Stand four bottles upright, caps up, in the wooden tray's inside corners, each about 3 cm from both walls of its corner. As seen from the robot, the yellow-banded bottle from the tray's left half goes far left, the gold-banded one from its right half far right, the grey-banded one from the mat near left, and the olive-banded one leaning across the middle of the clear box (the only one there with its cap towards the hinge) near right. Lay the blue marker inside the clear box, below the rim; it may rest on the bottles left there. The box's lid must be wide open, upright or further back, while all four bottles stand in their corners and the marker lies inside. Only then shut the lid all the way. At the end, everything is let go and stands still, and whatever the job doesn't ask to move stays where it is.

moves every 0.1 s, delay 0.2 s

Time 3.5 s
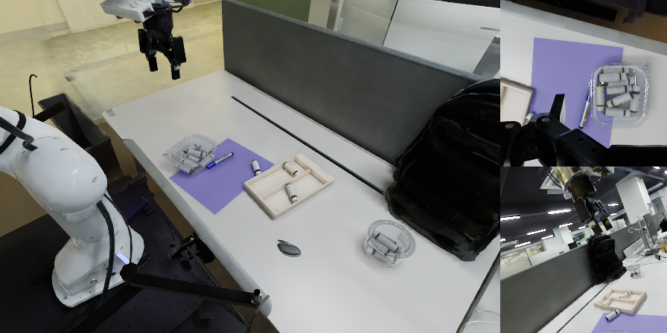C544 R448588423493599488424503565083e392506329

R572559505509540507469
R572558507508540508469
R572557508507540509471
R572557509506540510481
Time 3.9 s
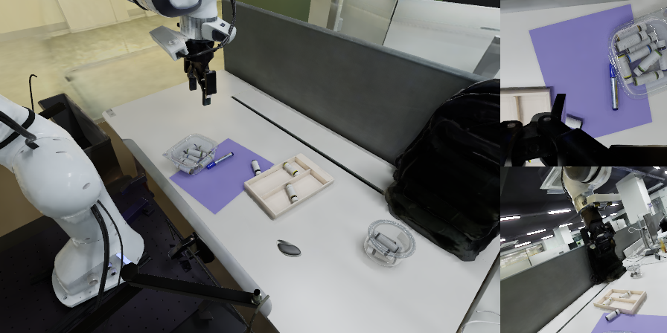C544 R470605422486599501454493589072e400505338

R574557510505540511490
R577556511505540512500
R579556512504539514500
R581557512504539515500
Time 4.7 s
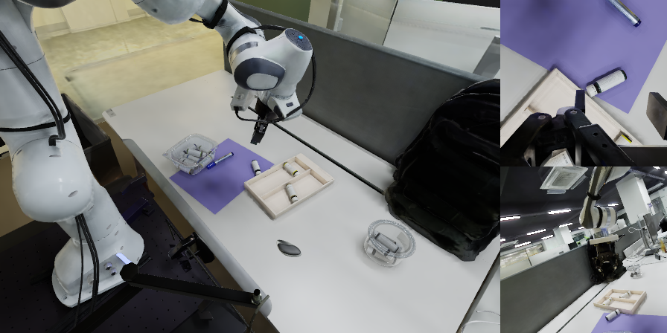C544 R511639423473593527533483593052e439513360

R585558515502535521500
R584557515502534522500
R570554516501528519500
R556552517501522516500
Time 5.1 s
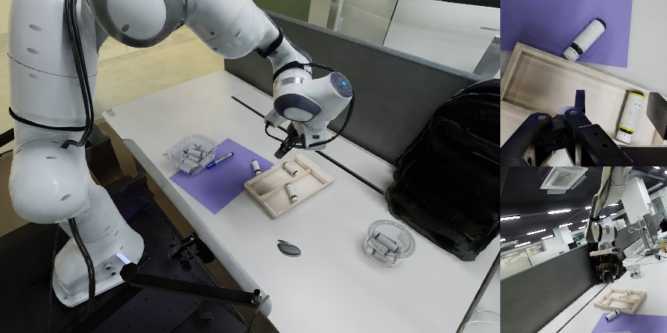C544 R534656425469587538566491575052e460528367

R531543517501513511500
R513533516501508507500
R504516514502504505500
R503503511502503503500
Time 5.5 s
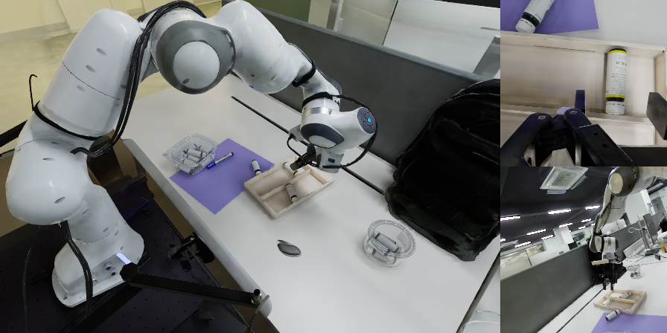C544 R545672426466584543578499563052e473544370

R504495509502502502500
R505492507501502502500
R503493507501502502500
R502494506501502502500
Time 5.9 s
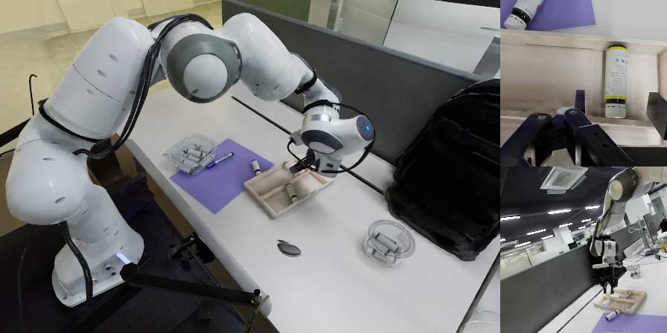C544 R545674428466583544578500562052e475548371

R501496504
R501498503
hold
hold
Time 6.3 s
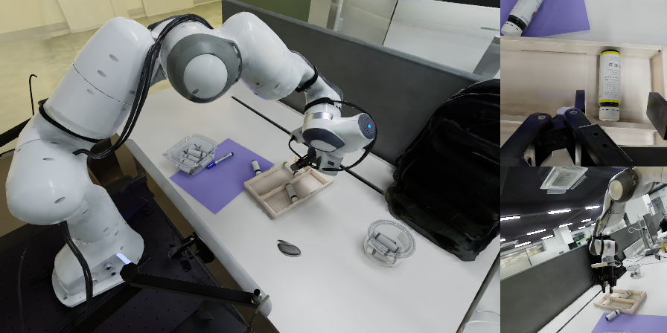C544 R545673429465582545579500561052e475548371

hold
hold
hold
hold
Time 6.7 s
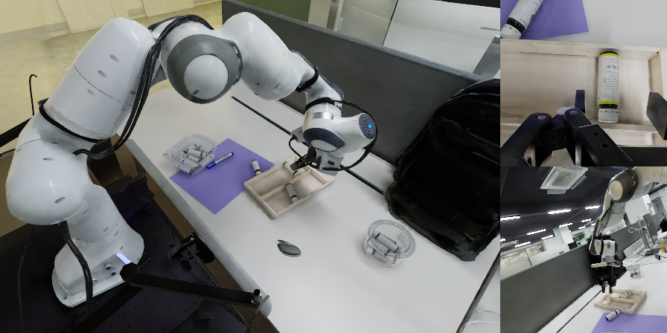C544 R546673429465582545580501561052e475548371

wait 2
R498510503
R496520506500502500500
R496529510
R497534513500503499500
R500532513
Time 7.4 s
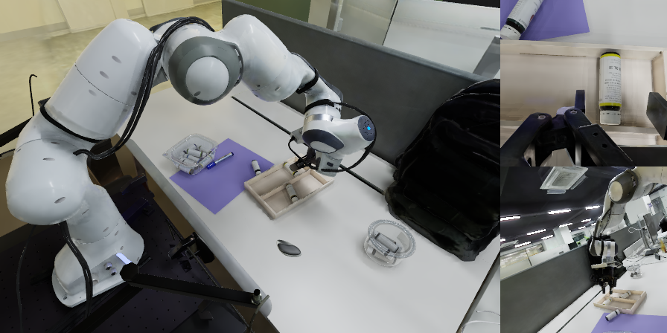C544 R544676430464581546580502560052e476550371

R502527512
R503519508
R503513506500500497500
R504509504500500497500
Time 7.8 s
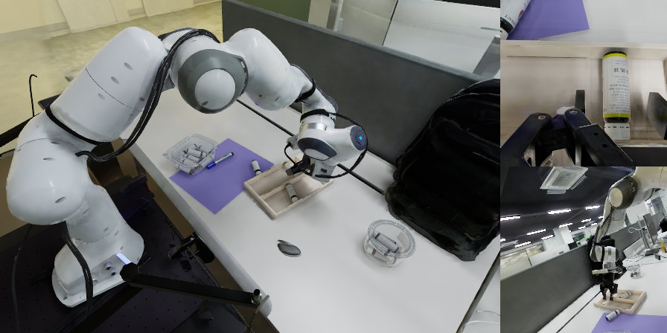C544 R543684433464581547581502558052e477554373

R504507503500500497500
R503506502500500497500
R502506501500500497500
R501506500500500497500
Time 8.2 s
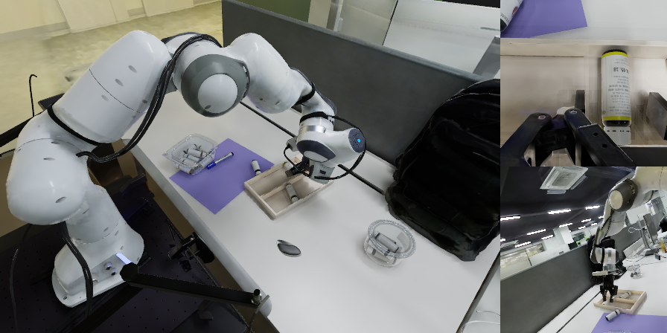C544 R543686434464581547581502558052e478556373

R501505500500500497500
R500504499500499497460
R500504499500499496460
R498493498500499496460
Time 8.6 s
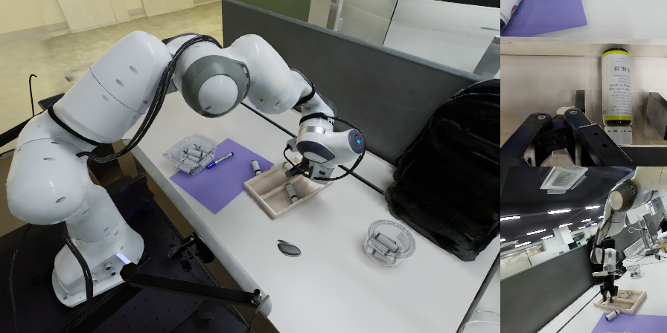C544 R543686434464581547581503558050e478556373

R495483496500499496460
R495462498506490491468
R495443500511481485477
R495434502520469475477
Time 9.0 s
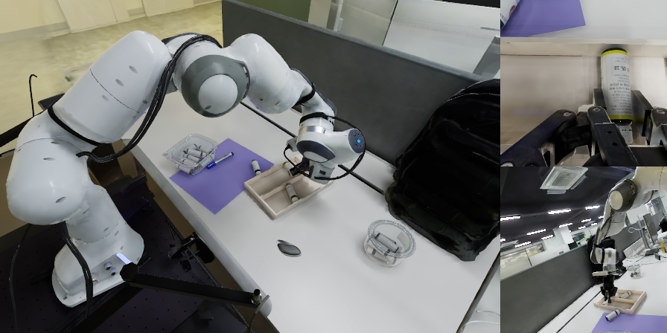C544 R543684434465581547581500559023e477554372

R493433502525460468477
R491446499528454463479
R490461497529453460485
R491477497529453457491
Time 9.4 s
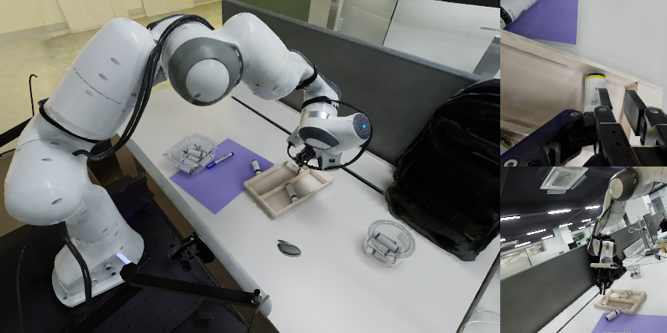C544 R546667437468578554551466579009e475546368

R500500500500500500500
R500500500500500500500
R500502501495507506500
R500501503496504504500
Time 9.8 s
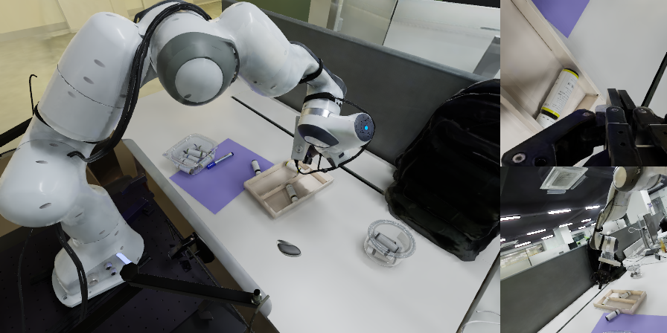C544 R546661437471574561518442579001e474542363

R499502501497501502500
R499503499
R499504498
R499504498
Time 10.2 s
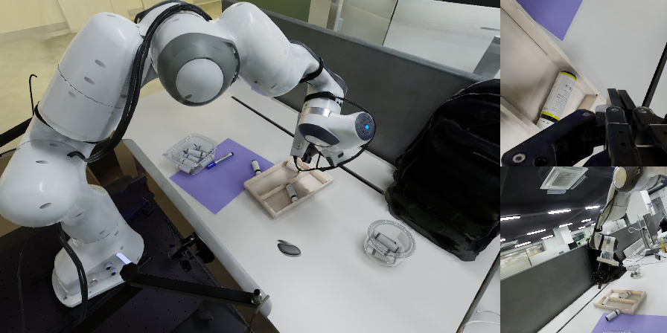C544 R546661438470573561524444579001e475542363

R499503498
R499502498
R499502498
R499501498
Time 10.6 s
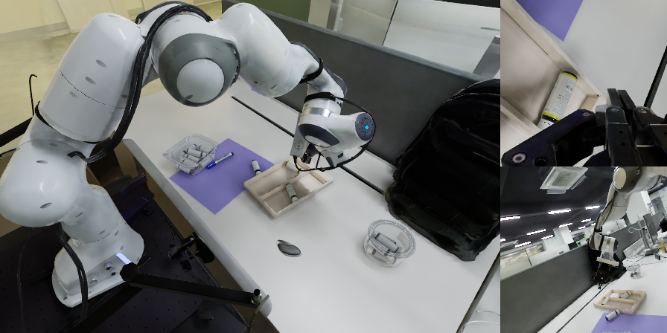C544 R546661438470574561524444579001e475542363

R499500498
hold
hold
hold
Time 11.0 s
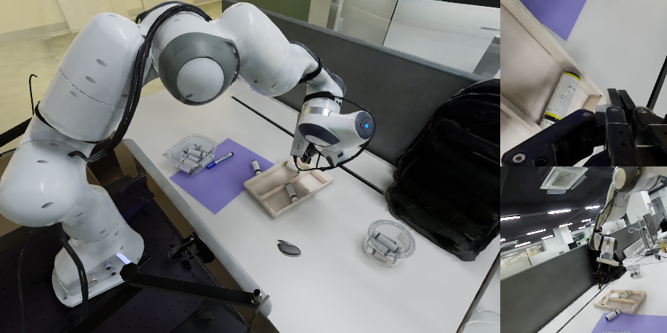C544 R546662438470574560524445580001e475542364

hold
R505509498487509509537
R506511497484511511537
R511520497475518518535
R511519501478516515526
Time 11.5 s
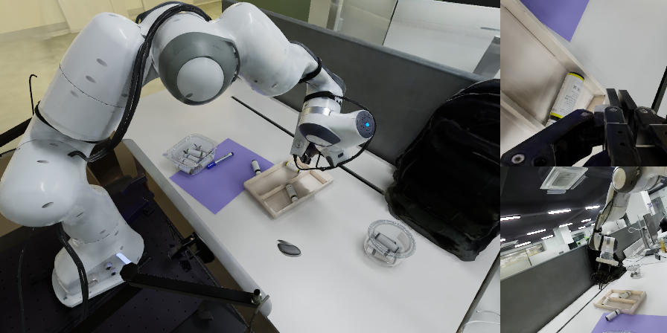C544 R546663436468577555531454583011e475544365

R511526497472522517518
R510531494467526518509
R508525495474520514500
R507518499485512507500
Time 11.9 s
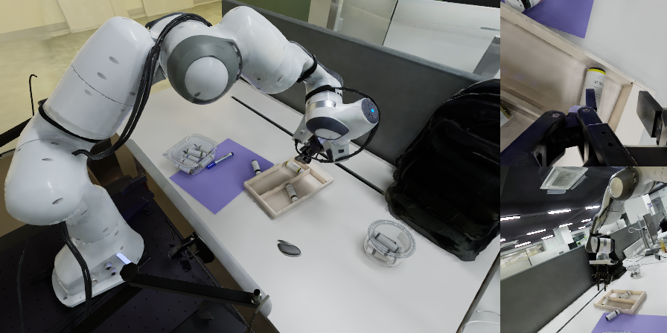C544 R547668434463584539554485583038e475549371

R506510502494506503500
R505505500498503501500
R504502499
R503501500
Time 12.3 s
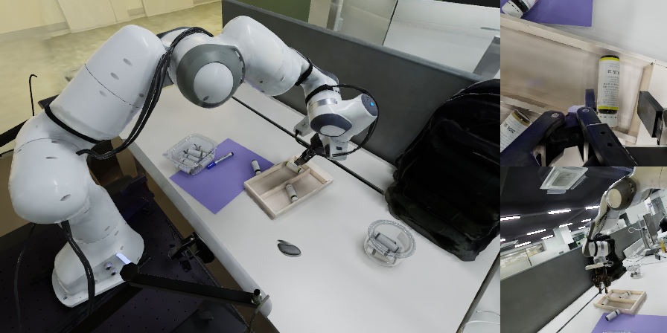C544 R548672434462587531563500578037e476554376

R501501501
R500502502
R500501502
hold
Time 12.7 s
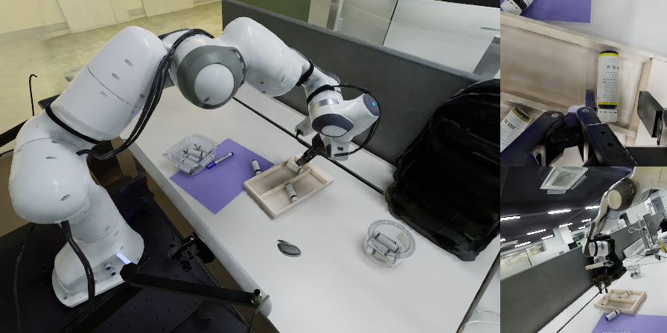C544 R549672434462587531563500577037e476555376

hold
hold
hold
R494510502501501501500
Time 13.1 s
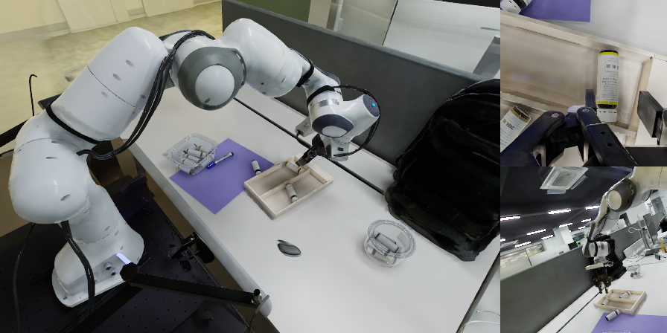C544 R549673434462587531563500577037e476556376

R489521503501502501500
R487530505501504501500
R487535507501505500500
R493531510502505499500
R499525512502504499500
R501516511502503498500
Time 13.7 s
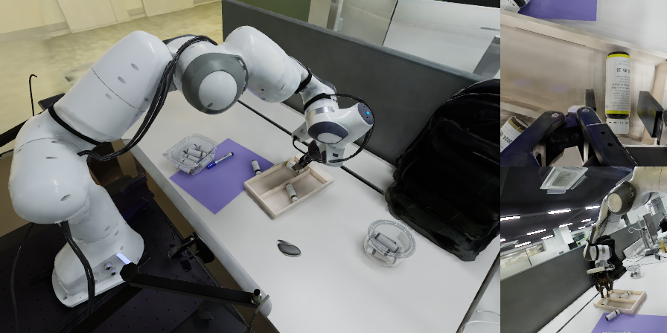C544 R546681434460586531564502576037e477559377

R503510509502503498500
R505507509502503498500
R506506509502503498500
R505505508502502498500
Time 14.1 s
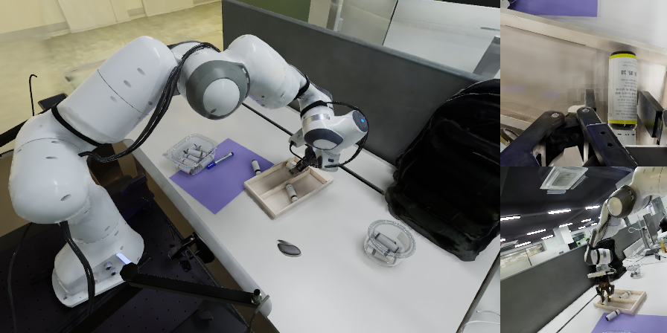C544 R545685435460586531565502576037e478561377

R504505506501502498500
R502505505501502498500
R502504505501502498500
R501503505501502498463
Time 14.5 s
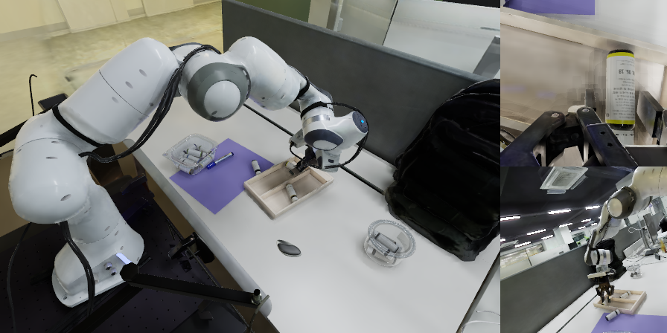C544 R545686436460586531565502576037e478562377

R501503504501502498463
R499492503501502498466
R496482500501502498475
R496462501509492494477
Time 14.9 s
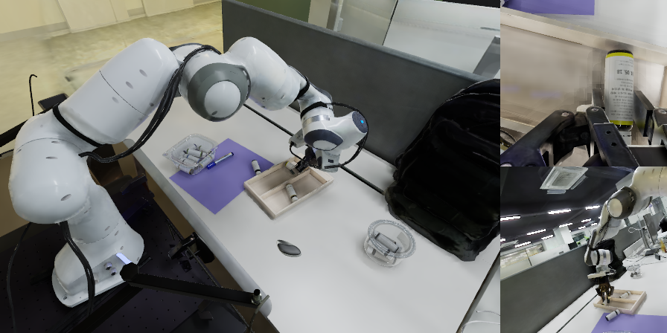C544 R545686436460586532565502576023e478562377

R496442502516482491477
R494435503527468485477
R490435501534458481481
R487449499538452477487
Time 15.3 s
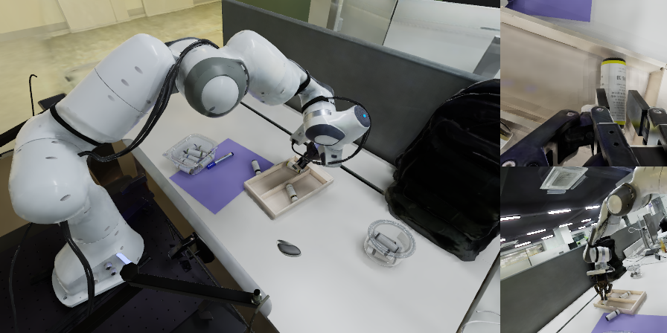C544 R547676438462586535553489584014e477557375

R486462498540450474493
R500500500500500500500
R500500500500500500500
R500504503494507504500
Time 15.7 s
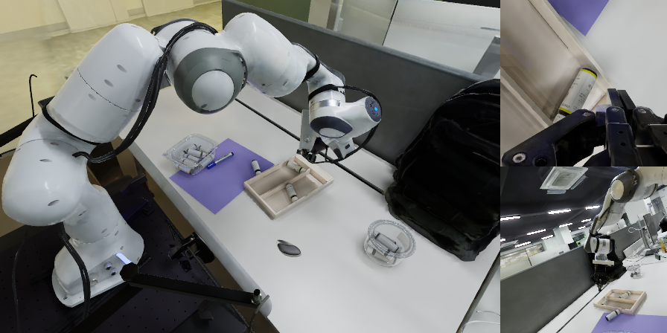C544 R547664438462580546508453588000e477550368

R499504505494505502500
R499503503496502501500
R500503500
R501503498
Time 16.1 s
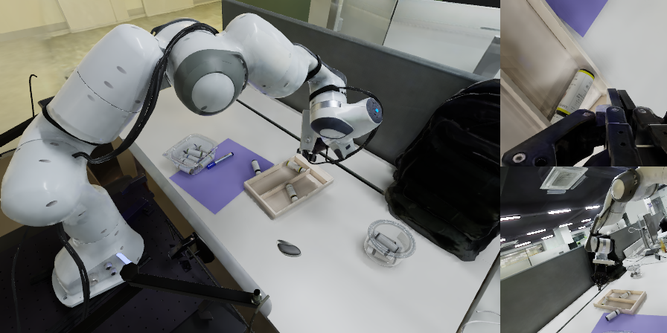C544 R547664439461580546515457589000e477550368

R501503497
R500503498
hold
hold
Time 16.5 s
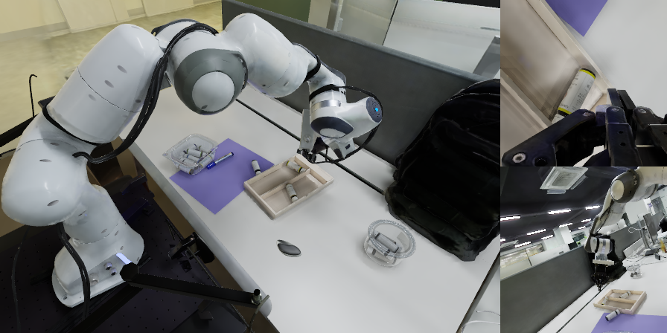C544 R548665438461581545516458589000e477550369

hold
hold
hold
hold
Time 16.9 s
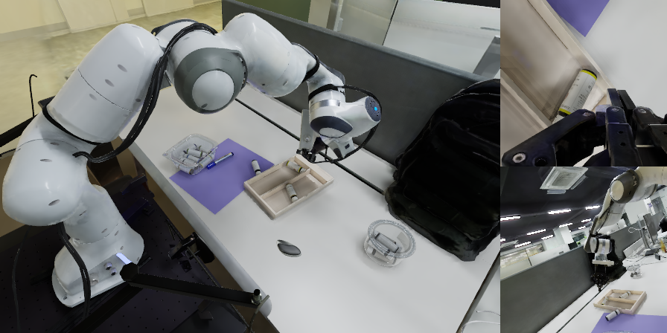C544 R547665439461581544515459590000e477550369

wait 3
R503505497492514506540
R505511495483528512540
R505517492476539516538
R505520493473545518529
R503524497477539515521
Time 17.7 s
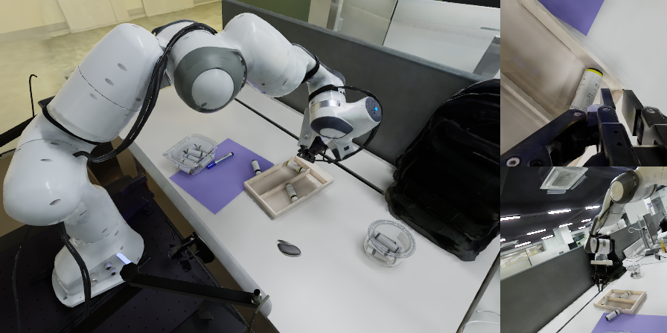C544 R548667436462583541538473589019e477551371

R502527501482532511512
R500525503490520506500
R499523504495512502500
R501515504499507500500
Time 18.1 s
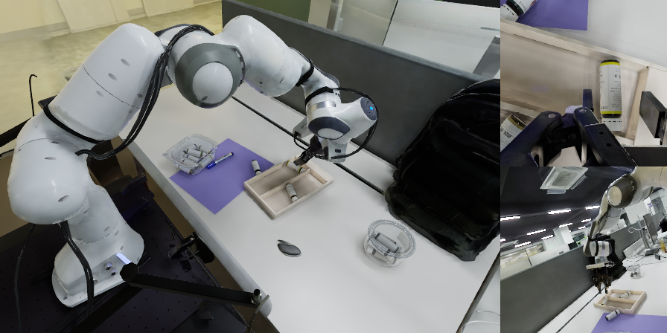C544 R547674435463586535567499574040e476553375

R503508503501505499500
R504503503501504499500
R504500504502503499500
R503500504502503499500
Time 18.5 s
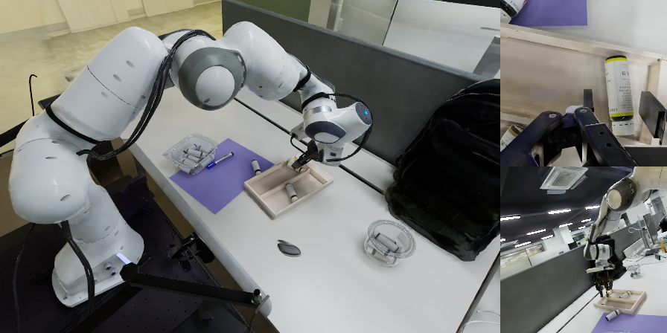C544 R547678435463587533570502572040e476555376

R503500505502503499500
R502500504502502499500
R501501502
hold
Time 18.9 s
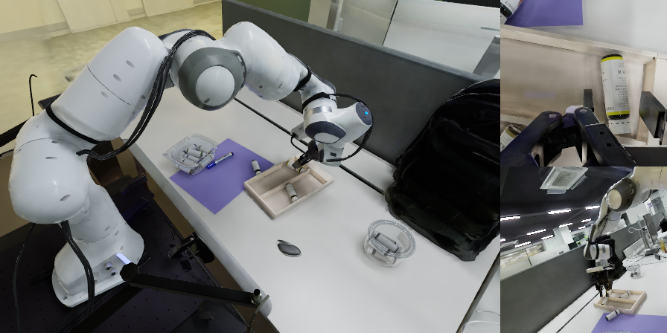C544 R548677436464587535571501570040e476555376

R498502500
R498501499
R498501499
hold
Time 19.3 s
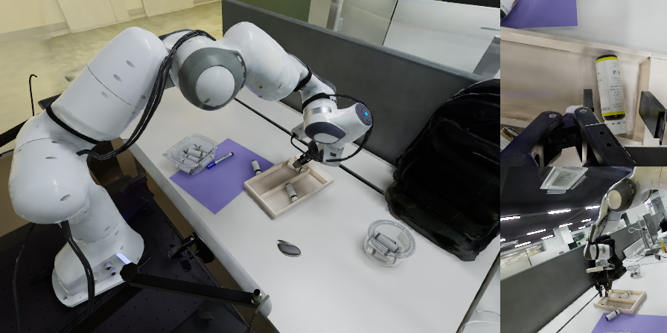C544 R548678436465586536572500570040e476555376

hold
hold
hold
hold
hold
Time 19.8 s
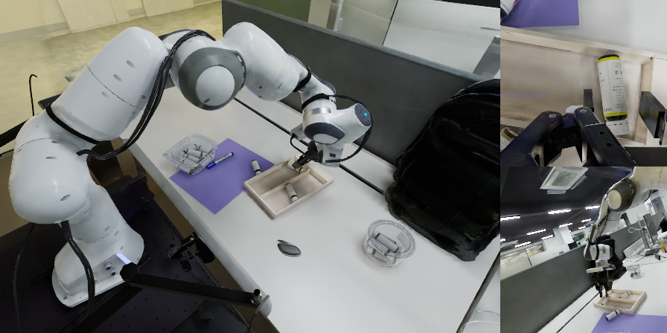C544 R548678436465586536571500570040e476555376

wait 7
R498501500500501500500
R496504500500502500500
R495506500500503500500
R496507501
